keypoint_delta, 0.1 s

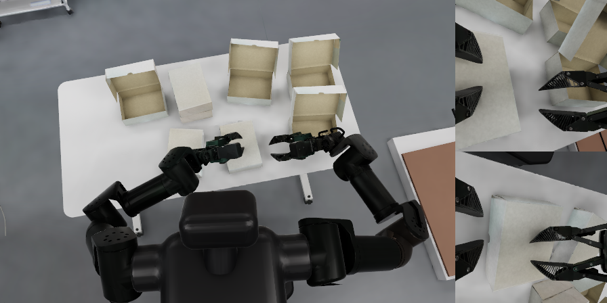R 148 1242 394, -69 71 13, -19 -35 92, 34. L 31 1240 418, 58 69 42, 18 40 -90, 34. Camera 1320, -1 95 30, 100 1 0

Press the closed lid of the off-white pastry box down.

R500506500501504504499496511 L499506499500498504502502496
